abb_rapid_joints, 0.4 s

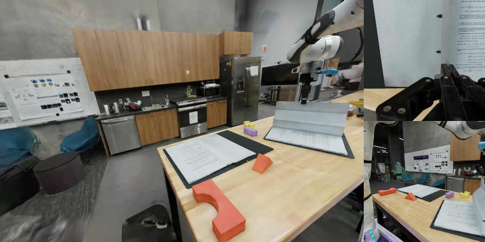R joints -29 11 -26 -102 5 113 -68, 364 -495 187, 0 0 -100, -18 98 0, 1. Camera 152 499 369, 81 -51 -30, -56 -82 -10
MoveAbsJ [-29.4,10.6,-26.2,-102.0,5.3,112.8,-67.5], vmax, fine, tool0;
g_MoveTo 1.2;

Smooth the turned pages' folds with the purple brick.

MoveAbsJ [-32.5,17.4,-27.4,-96.7,9.2,113.4,-73.2], vmax, fine, tool0;
g_MoveTo 44.9;
